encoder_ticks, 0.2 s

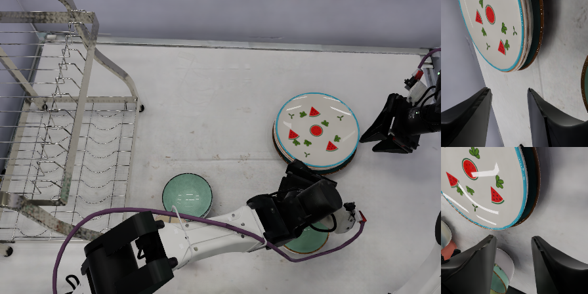R joints -15 117 96 -59 -31 7, 403 -321 110, 28 46 -84, -24 -82 -52, 40. L joints -66 121 88 -9 -27 59, 316 -142 115, 69 -42 -59, -58 17 -80, 40. Camera -9 25 908, 43 0 -90, 3 -100 1
1876,3375,3135,1373,1696,2123,40,1297,3420,3044,1951,1738,2718,40

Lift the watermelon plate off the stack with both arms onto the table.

1868,3451,3232,1298,1664,2095,40,1292,3463,3095,1982,1709,2777,40
